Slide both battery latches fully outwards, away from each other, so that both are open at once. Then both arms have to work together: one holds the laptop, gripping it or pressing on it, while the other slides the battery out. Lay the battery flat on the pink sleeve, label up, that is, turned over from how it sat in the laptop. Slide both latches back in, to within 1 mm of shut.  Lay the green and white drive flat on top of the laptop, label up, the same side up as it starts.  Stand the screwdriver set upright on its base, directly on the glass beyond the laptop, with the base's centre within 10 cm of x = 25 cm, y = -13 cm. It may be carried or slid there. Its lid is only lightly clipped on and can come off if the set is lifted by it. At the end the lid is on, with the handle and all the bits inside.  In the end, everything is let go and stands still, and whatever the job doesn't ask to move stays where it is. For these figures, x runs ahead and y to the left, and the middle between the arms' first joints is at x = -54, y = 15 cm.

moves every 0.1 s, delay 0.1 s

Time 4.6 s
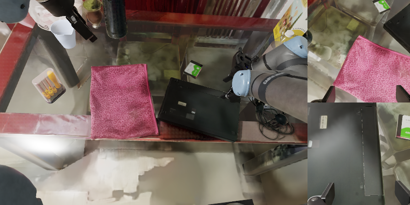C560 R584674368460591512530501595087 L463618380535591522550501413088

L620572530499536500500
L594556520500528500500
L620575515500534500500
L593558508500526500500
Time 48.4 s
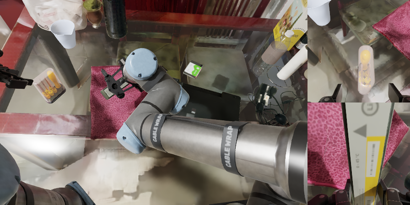C560 R486666371489586550428459556041 L396651357531582549585500447070

R485548496496464454490
R488538496496470462490
R491527497497477472490
R494517498498485482490
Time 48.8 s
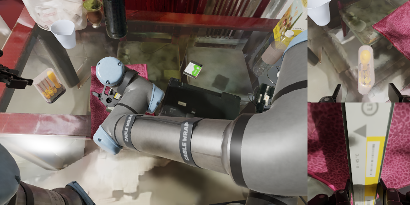C560 R482677371508588547406491533041 L396651357531582549585500447070

R497510499499491489490
R498505499499496494490
R499503499499498497490
hold
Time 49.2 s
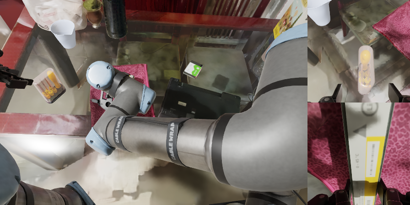C560 R482680370512587547403499526041 L396651357531582549585500447070

hold
hold
hold
hold
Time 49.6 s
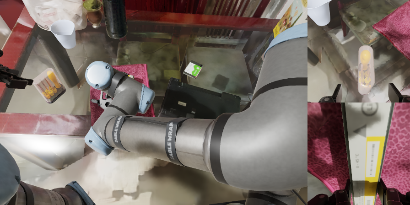C560 R482680370512587547403500525041 L396651357531582549585500447070

hold
R500502500
R500505500
R500509500
R500513501
R501517500
R501519500
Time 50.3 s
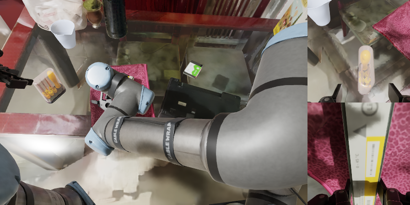C560 R481682370512588547403500525041 L396651357531582549585500447070

R501520500
R501520500
R501518500
R501515500
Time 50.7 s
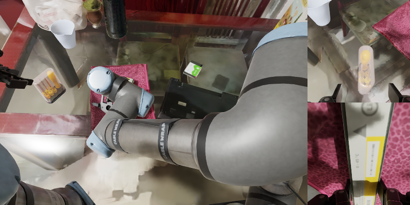C560 R481687370512588547403500525041 L396651357531582549585500447070

R501512500
R501510500
R501507500
R501505500
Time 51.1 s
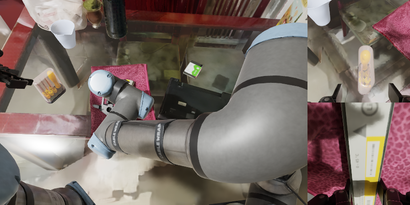C560 R481690370512588547403500525041 L396651357531582549585500447070

R501503500500500500529
R501502500500500500529
R501502500500500500529
R501501500500500500529
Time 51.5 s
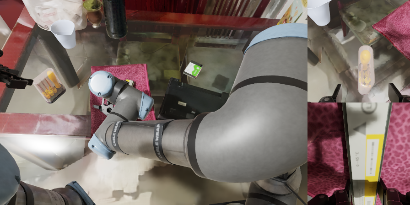C560 R481690370512588547403500525041 L396651357531582549585500447070

R501498500500500500528
R501493500500500500513
R501488501
R500483501
